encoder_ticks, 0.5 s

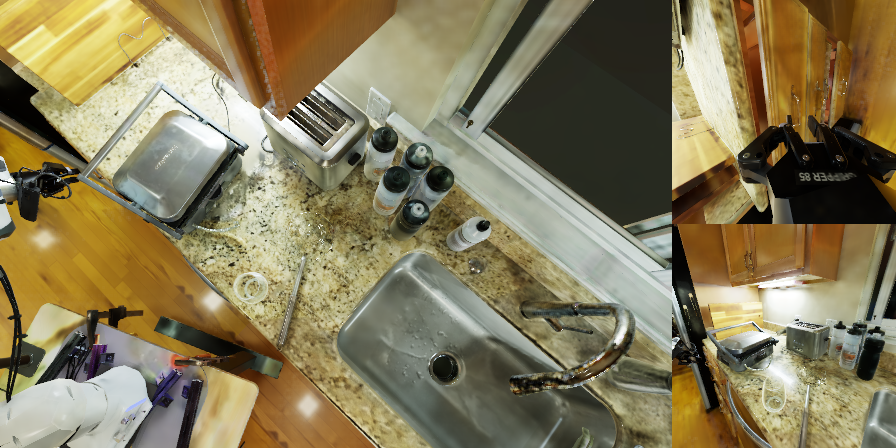R joints 48 58 9 -86 -72 127 45, 502 493 -70, 62 -29 -73, -65 34 -68, 31. Camera 388 -459 1001, 23 8 -97, 34 -94 0
2594,2707,2148,1065,1228,3494,2557,31

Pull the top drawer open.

2587,2724,2152,1082,1221,3515,2507,31
